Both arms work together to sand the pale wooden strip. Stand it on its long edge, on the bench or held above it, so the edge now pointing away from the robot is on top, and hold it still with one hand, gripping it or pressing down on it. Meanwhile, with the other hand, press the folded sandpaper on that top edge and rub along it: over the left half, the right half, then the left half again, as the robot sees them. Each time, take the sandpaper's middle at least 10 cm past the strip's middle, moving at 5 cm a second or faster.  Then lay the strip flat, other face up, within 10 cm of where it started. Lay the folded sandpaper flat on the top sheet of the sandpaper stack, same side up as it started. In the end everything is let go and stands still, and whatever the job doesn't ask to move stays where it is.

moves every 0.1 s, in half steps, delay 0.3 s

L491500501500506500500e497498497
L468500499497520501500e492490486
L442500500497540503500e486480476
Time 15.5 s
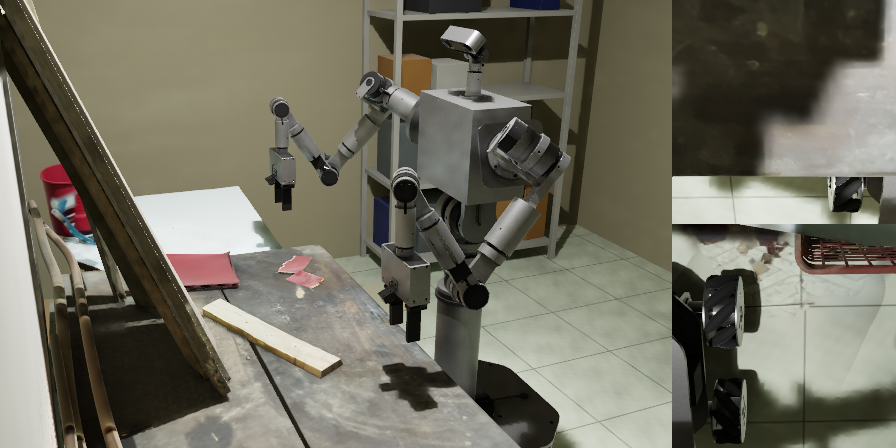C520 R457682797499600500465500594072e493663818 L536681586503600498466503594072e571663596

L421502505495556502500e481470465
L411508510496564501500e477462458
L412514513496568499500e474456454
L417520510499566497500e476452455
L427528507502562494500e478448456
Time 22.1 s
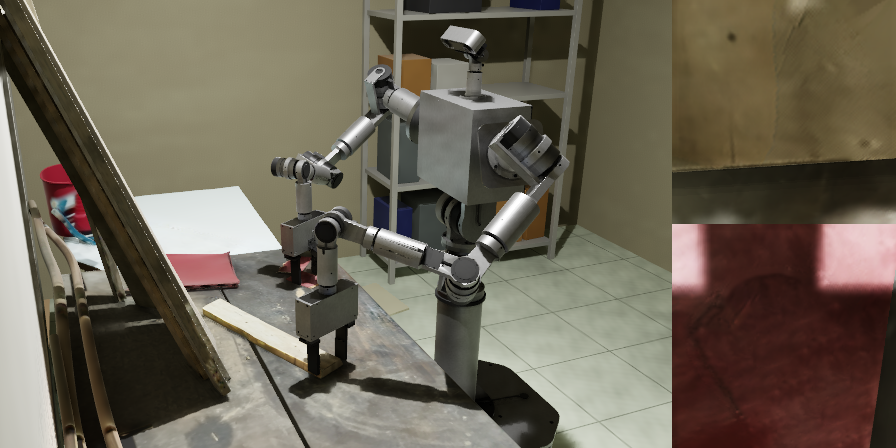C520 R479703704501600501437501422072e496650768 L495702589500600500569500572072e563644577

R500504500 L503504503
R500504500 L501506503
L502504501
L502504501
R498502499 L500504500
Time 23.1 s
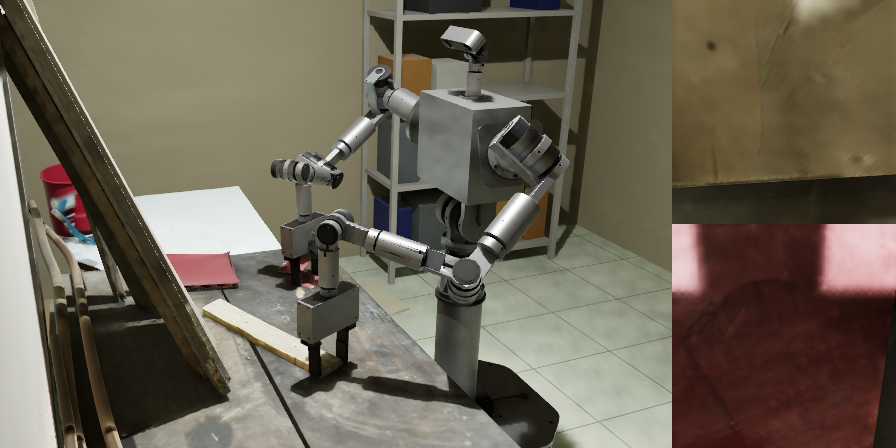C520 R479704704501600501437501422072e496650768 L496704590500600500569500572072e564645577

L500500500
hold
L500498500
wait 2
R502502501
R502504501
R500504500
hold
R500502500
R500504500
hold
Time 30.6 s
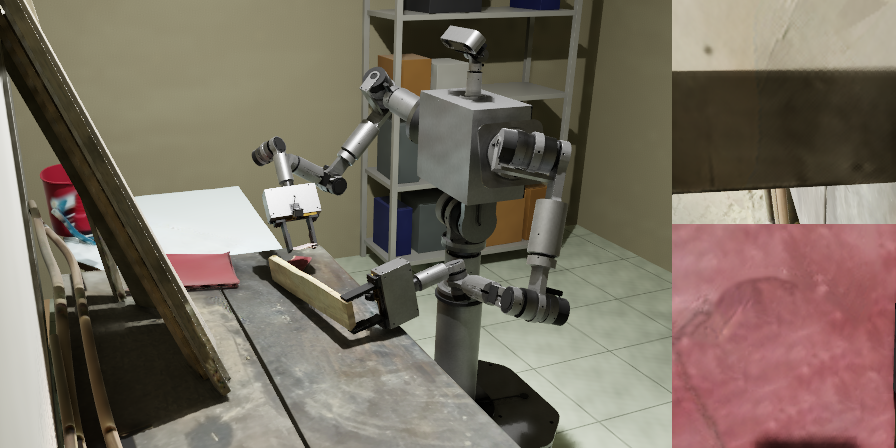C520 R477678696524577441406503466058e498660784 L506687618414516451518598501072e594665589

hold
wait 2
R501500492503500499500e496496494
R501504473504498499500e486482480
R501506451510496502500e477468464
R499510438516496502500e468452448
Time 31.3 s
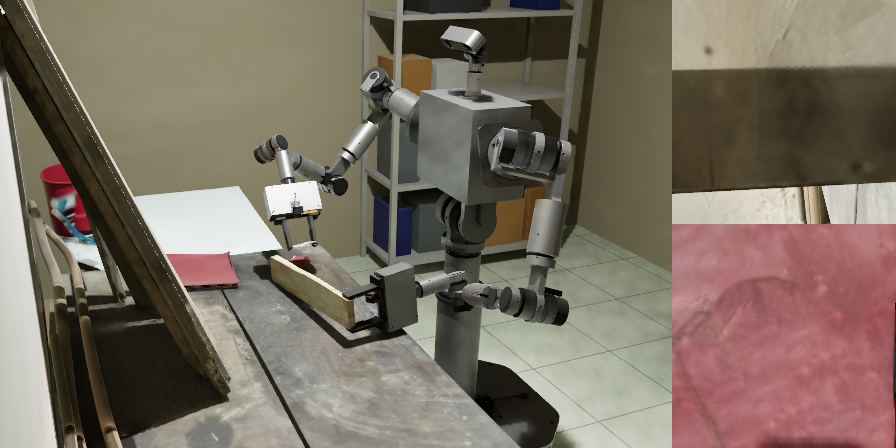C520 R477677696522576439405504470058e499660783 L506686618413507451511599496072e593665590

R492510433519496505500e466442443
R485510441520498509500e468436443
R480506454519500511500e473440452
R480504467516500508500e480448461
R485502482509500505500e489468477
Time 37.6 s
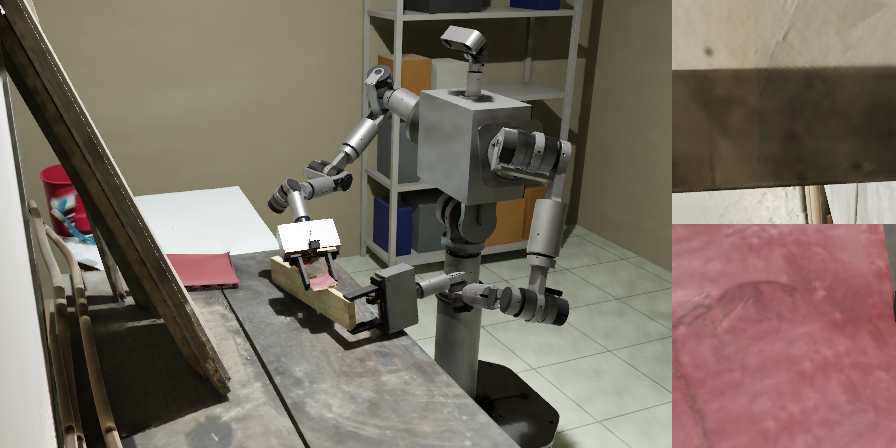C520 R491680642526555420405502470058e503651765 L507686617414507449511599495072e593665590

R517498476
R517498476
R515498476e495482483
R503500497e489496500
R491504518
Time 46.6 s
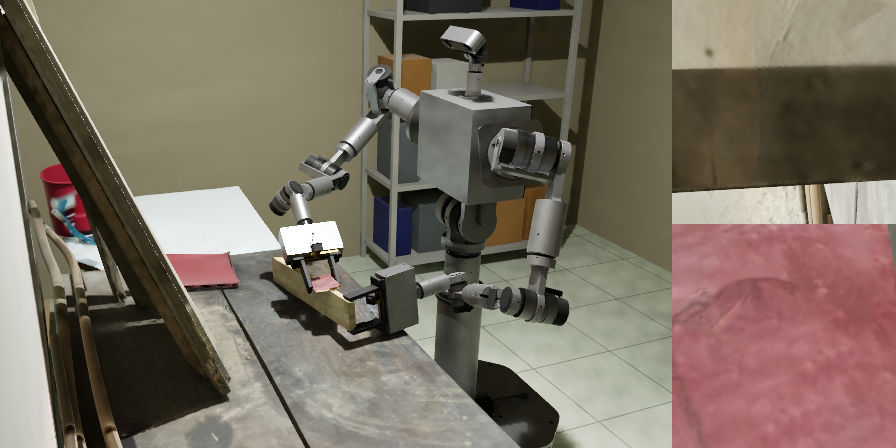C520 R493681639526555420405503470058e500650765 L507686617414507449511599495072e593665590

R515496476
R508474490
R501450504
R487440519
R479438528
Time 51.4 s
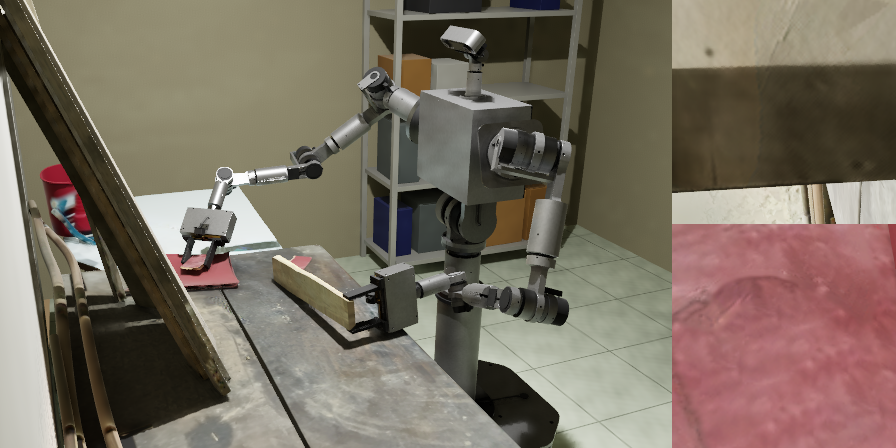C520 R400700718480564426403500526058e480653804 L506686617414506450511599494072e593665590

R511450493500498500500
R522440487502494501500
R533438480502492501500
R548436473502488501500
R559436466502486501500
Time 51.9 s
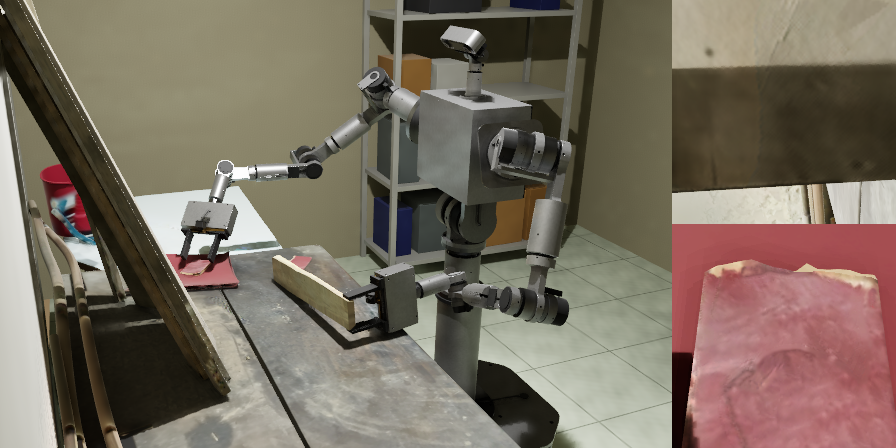C520 R404691717482565426403501524073e480653804 L506686617414506450511599494072e593665590

R534464478502492501500
R507492494
hold
hold
hold
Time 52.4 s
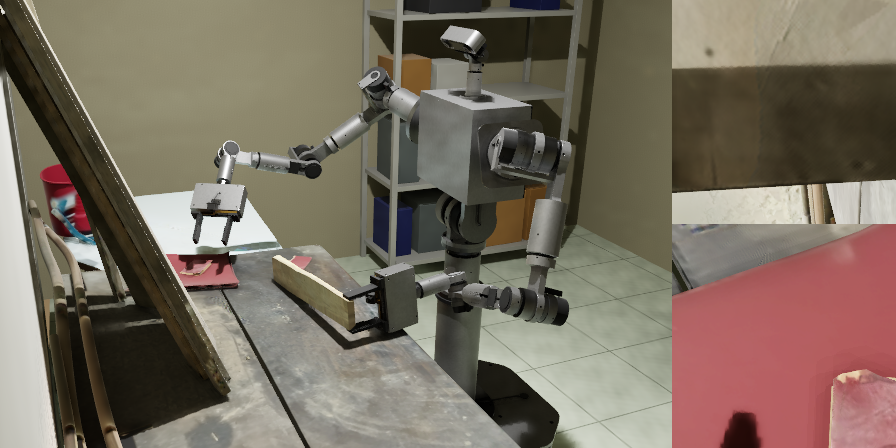C520 R413679711488566425401500516073e480652802 L506686617414506450511599494072e593665590

R533502474501490498500e502498482
R614506410507462494500e507490434
R705502354514430492500e515474384
R754488348515414495500e525460362
R737478387513418498500e533458376
R659480439509444499500e526468418
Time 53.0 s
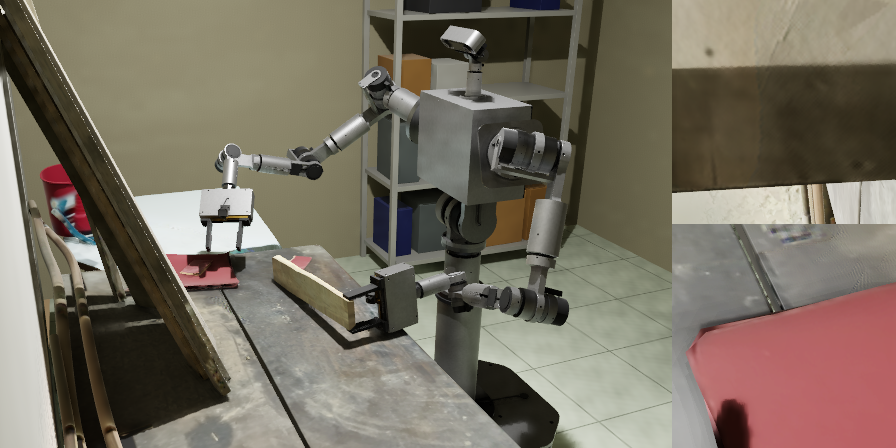C520 R436682695511570430401504489073e481650792 L506686617414506450511599494072e593665590

R562488476504480499500e512486468
R510498495
hold
hold
hold
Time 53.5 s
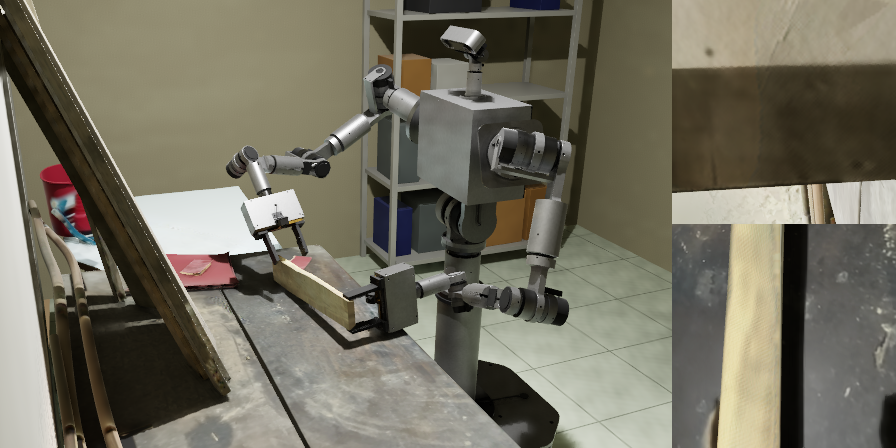C520 R471678679538574445414508450073e486644772 L506686617414506450511599494072e593665590

R504520499e509512505
R515558501500502500500e523532513
R518568502e526538516
R512538502e514520509
R502508501
hold
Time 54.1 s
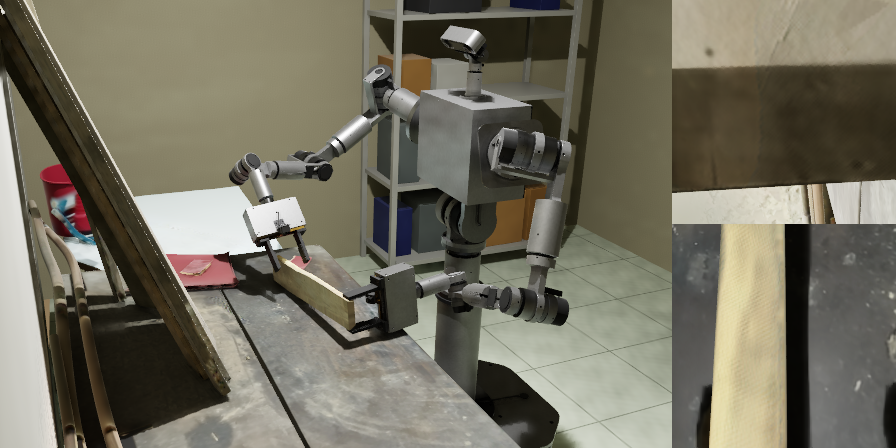C520 R472685679537575445413508451073e488646773 L506686617414506450511599494072e593665590

hold
hold
hold
R502500501500502500460
R502500501500502500460
R500502500500500500460
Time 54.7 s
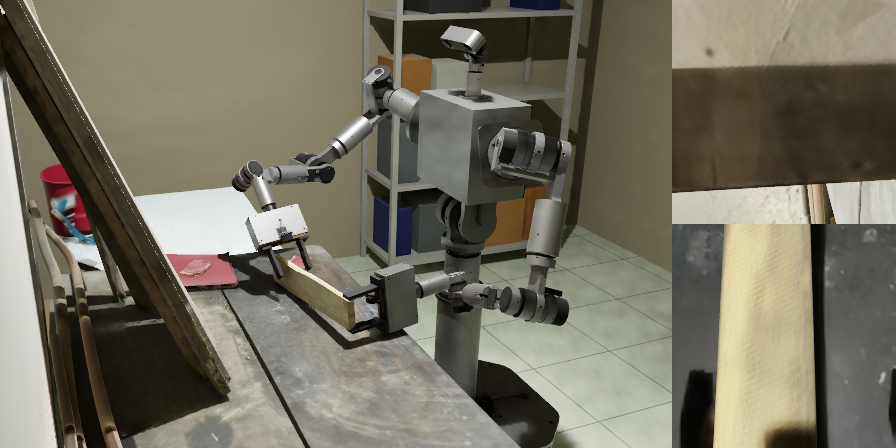C520 R473689680538575445413508451073e489648774 L506686617414506450511599494072e593665590

R500500500500500500464
R500500500500500500483
R500500500500500500483
R500498500499500502483
hold
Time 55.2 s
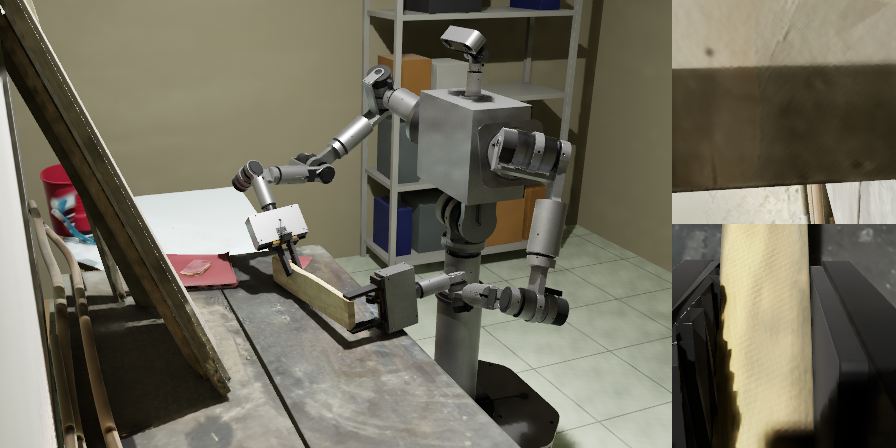C520 R473688679537575445413508452018e489648774 L506686617414507450511599495072e593665590

hold
hold
hold
L501500503501500498514
L503500503
L513498505
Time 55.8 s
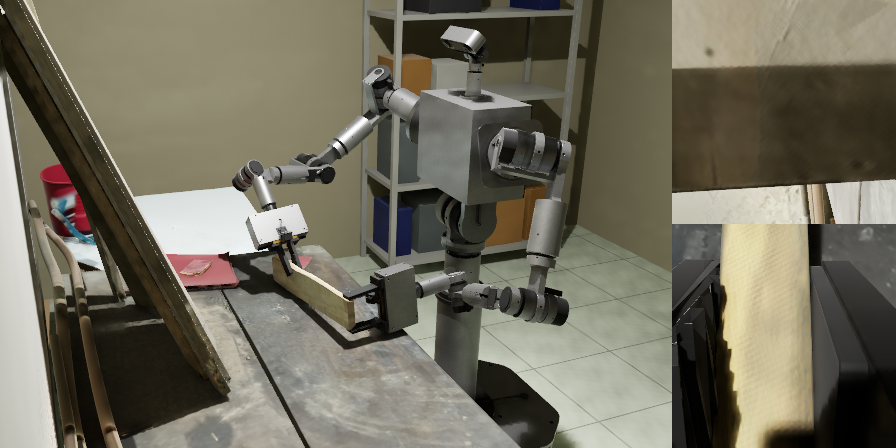C520 R473688680537575445413508452018e489648774 L506686617414507450511599495072e593665590

L523498506
R496500492495502507490 L525498507
R492500486493502514490 L526496505
R491502484493502519490 L520492499
R492502482493502519490 L515490493
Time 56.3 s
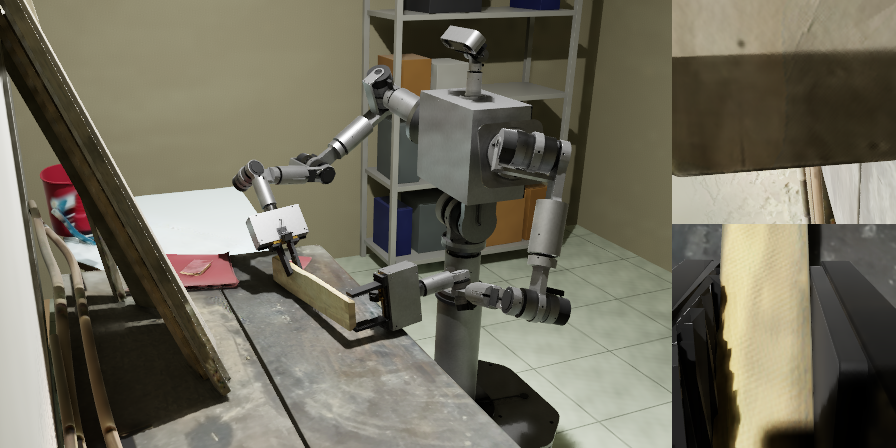C520 R473689679536575445413506452018e490649774 L509685619413507451511599494074e595665590

R492504480491502520490 L514490490
R490504479490502522490 L512490490
R492506480492502523490 L509490488
R492506480492502523490 L507490488
R490508479490500522490 L506490485
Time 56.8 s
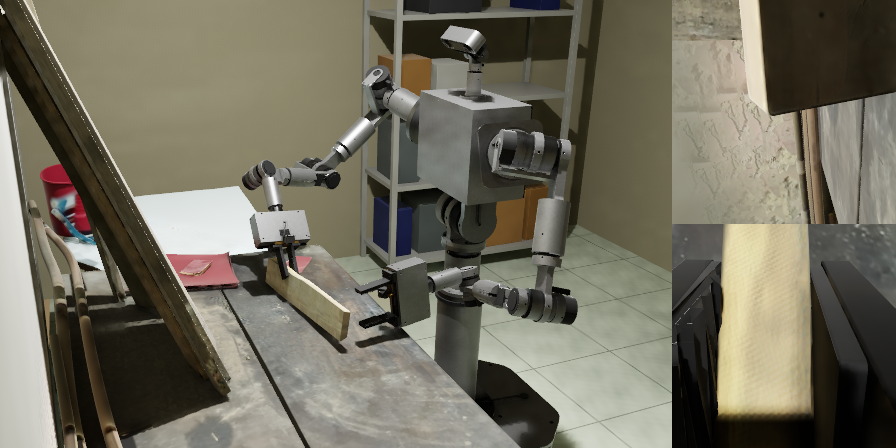C520 R470690674519576438413484454018e494654777 L514683619413508451511599495074e598665588

R489508479489500524490 L506490485
R490508479491502524490 L506490485
R491508478491502524490 L505490487
R491508478489500524490e506514519 L506490485
R490508479489500524490e503514520 L506490485
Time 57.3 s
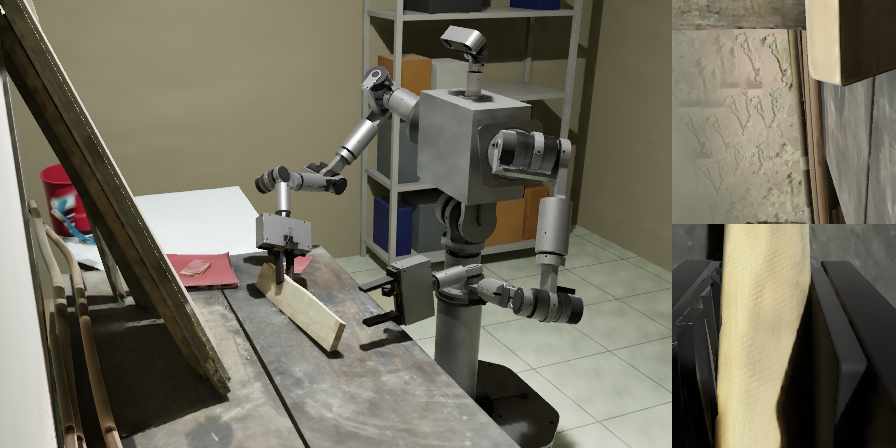C520 R466692668501572431419461457018e499659779 L516680615413508451512599495074e599663585

R488510481492502523490 L506490485
R490510479492502521490 L505490487
R496506488493500512490 L503494492
R495506490493500512490 L503494492
R492506486494500515490e493504512 L505494491
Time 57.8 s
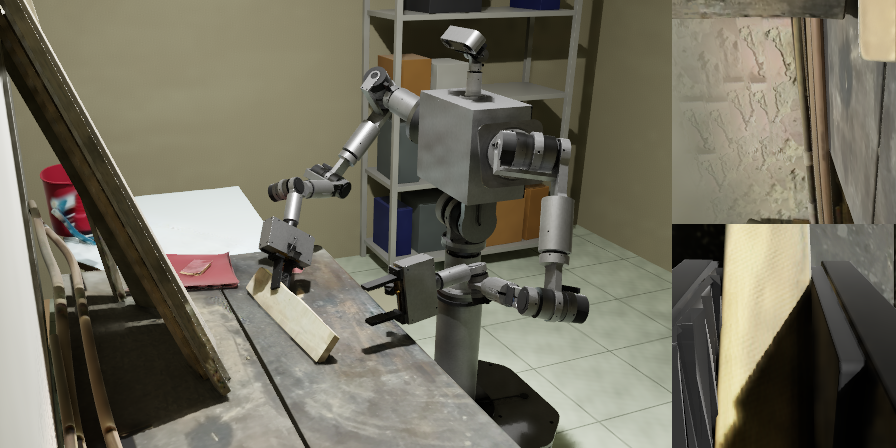C520 R463693662486564425430440462018e502662783 L517678612413508451512599495074e601661581

R494508487495500513490e490502511 L505494491e517496494
R491506488495500513490 L502496494e518500498
R493508489495500513490
R495506490494500511490
R496506492495500509490
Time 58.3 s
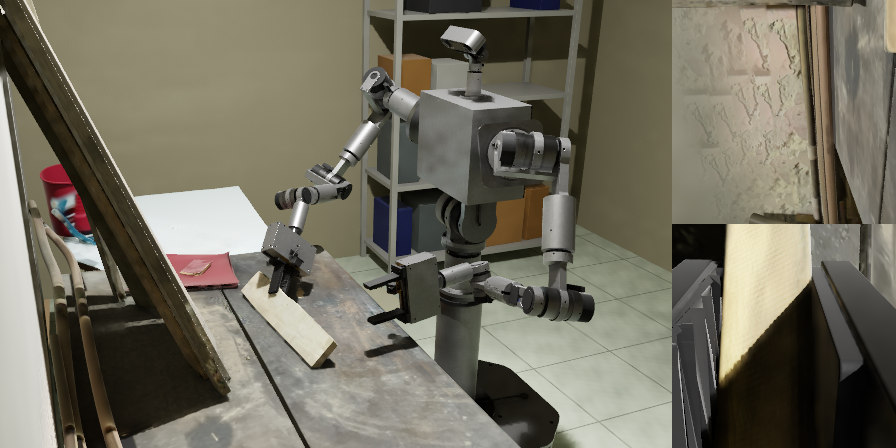C520 R462695659479558421437430466018e503664785 L518676609413508451512599495074e602660580

R498504495e489498507
R498504495499500504490e485496505
R496504494497500508490
R496504494497500508490
R498504495498500506490 Le513502505
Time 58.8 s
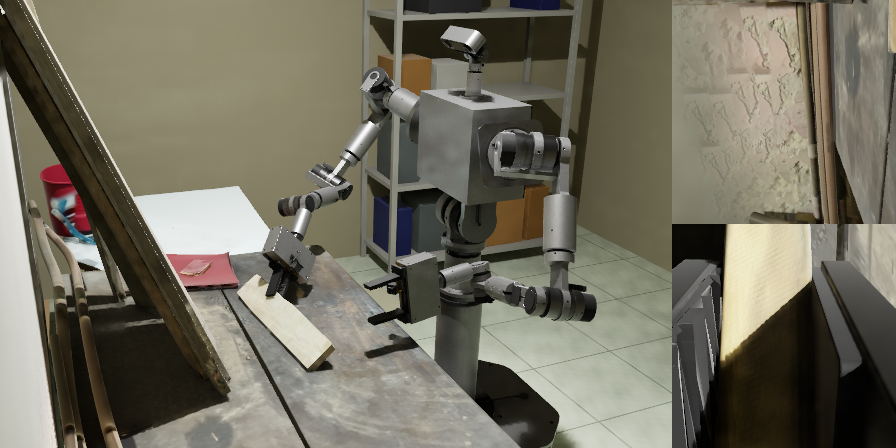C520 R460696657474553419443424469018e503664785 L518676609413508451512599495074e604660580

R498504495498500506490 Le516504504
R497504497
R497502497499500504490e489496502
R498502495e488496504
R499504496498500506490
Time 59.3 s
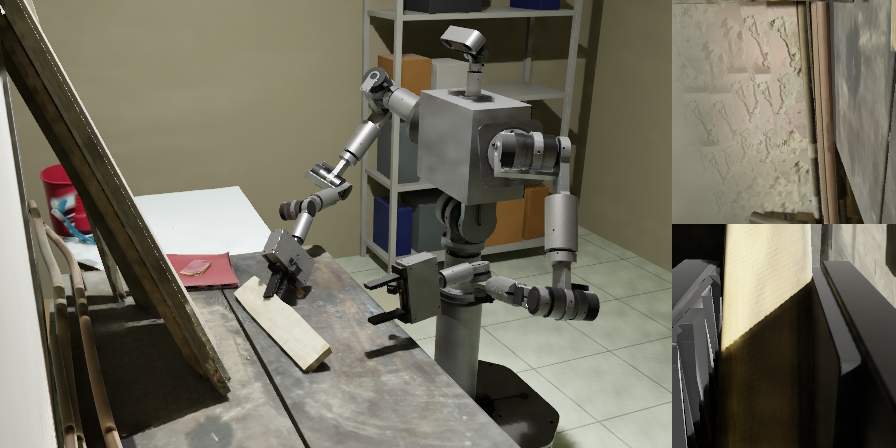C520 R459696655472549418447421471018e503664786 L518676609413508451512599495074e605660580

R499504497
R499504497499500504490
R497502497
R497502497499500504490
R497504497 Le513502505
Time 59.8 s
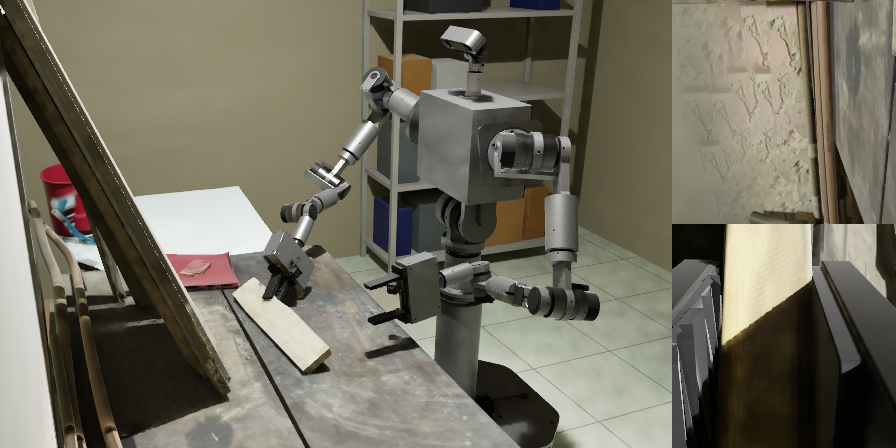C520 R459696654470547417450418472018e502664786 L518676609413508451512599495074e605660580

R499504497499500504490e489496502 Le515504506
R499502496e489496502
R499502497501500504490
hold
hold
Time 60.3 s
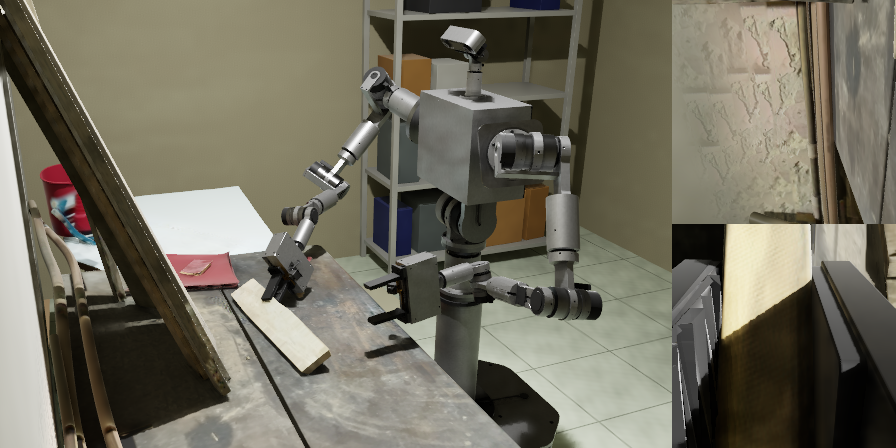C520 R458697653468544416453416474018e501664786 L518676609413508451512599495074e607660580

hold
hold
hold
R500500500500500500524
R502500501500500500524
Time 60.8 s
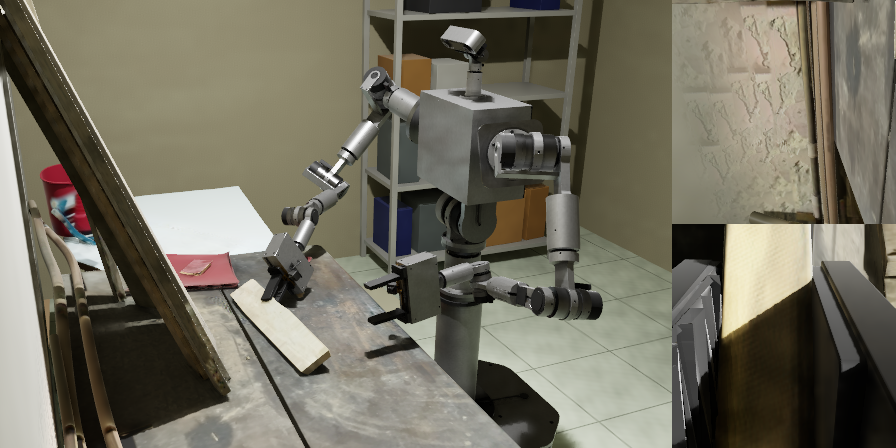C520 R458697653467544416453416474018e501664786 L518676609413508451512599495074e607660580

R505500504498500499511
R509500505
R516500508
R523500513
R525500513
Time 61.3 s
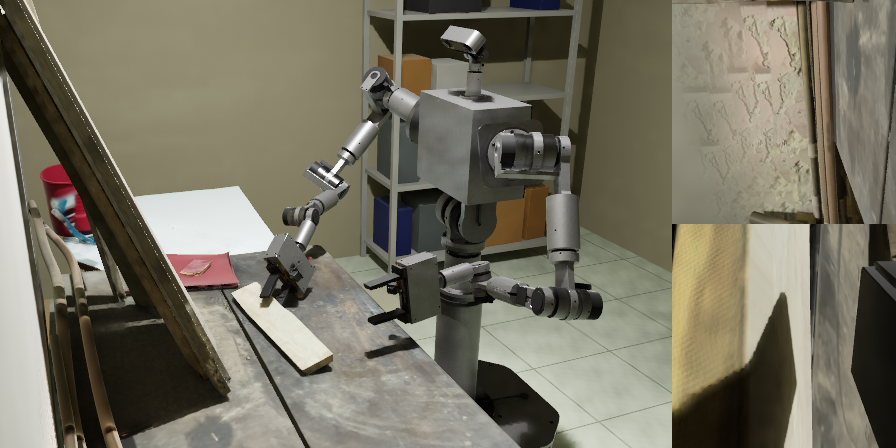C520 R459698654468544416454415473041e502665787 L518676609413508451512599495074e607660580

R525500513e508510518
R522492515e504508518
R519486518
R516464525
R512444532
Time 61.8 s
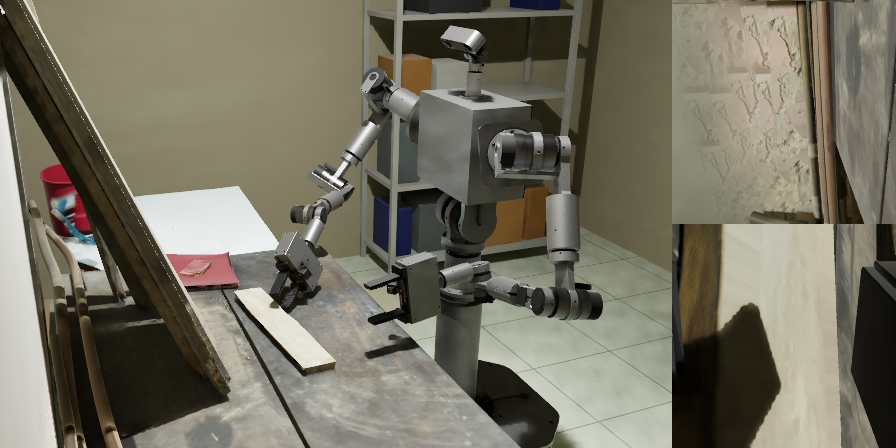C520 R465696657468543416454415474041e505667791 L518676609413508451512599495074e607660580

R503428539
R497420544
R490426539
R487436536
R491466520
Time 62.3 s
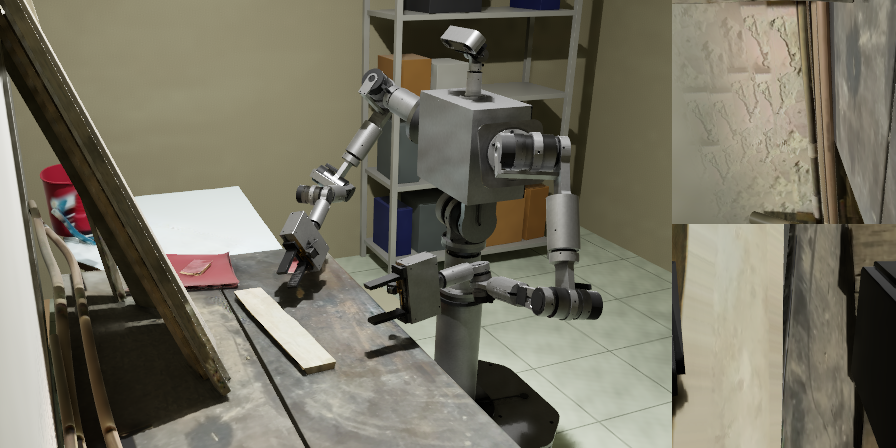C520 R468684664468544416454415473041e505669796 L518676609413508451512599495074e607660580

R496490505
hold
hold
hold
hold
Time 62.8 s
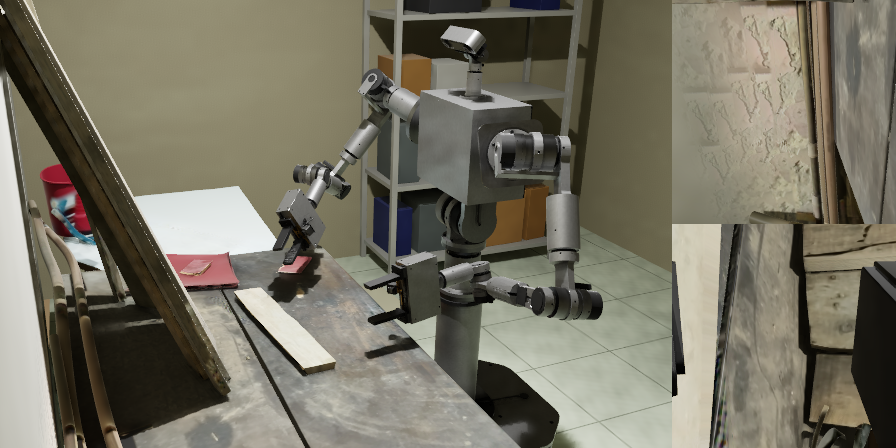C520 R466673670467543416454415474041e502668799 L518676609413508451512599495074e607660580

hold
hold
hold
hold
hold
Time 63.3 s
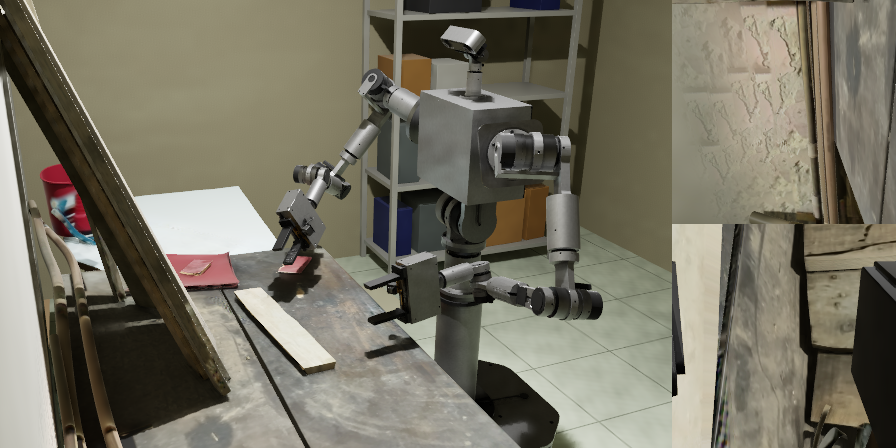C520 R466673670467543416454415474041e502668799 L518676609413508451512599495074e607660580

hold
hold
hold
hold
hold
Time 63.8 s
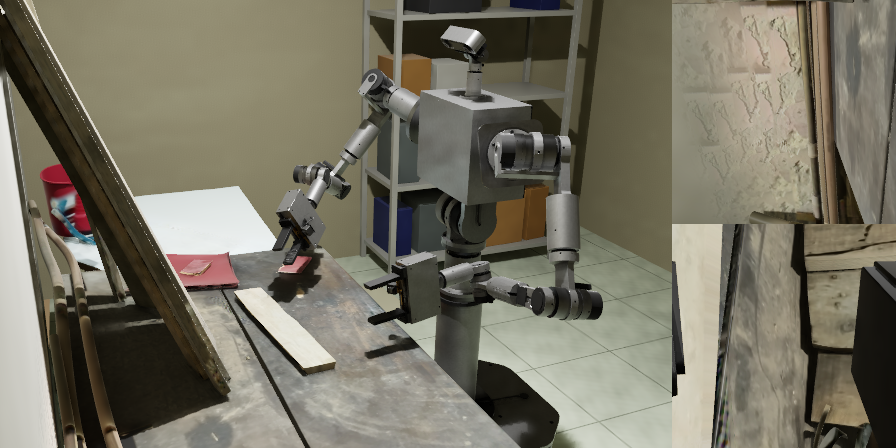C520 R466673670467543416454415474041e502668799 L518676609413508451512599495074e607660580

done
